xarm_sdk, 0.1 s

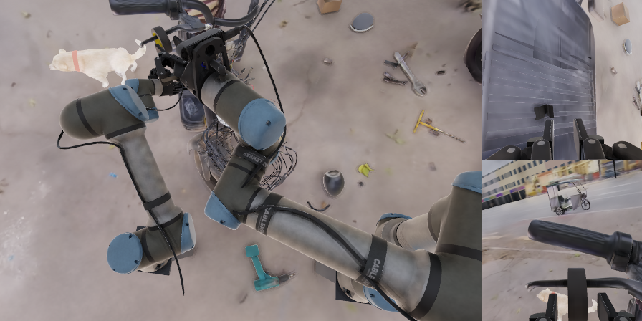R 461 218 1052, 66 73 -17, 70 -69 -19, 40. L 791 419 379, 52 -53 -67, 20 -69 70, 22. Camera 89 -11 1489, 29 9 -95, 12 -99 -6
right.set_servo_cartesian([461.4, 217.9, 1051.9, -132.8, -75.1, -0.6])
right.set_gripper_position(385)
left.set_servo_cartesian([791.5, 418.7, 379.3, 133.8, -14.9, 30.9])
left.set_gripper_position(210)

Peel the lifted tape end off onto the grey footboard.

right.set_servo_cartesian([457.3, 213.4, 1058.0, -132.8, -75.1, -0.6])
right.set_gripper_position(386)
left.set_servo_cartesian([791.4, 418.7, 379.5, 133.9, -14.9, 30.9])
left.set_gripper_position(211)
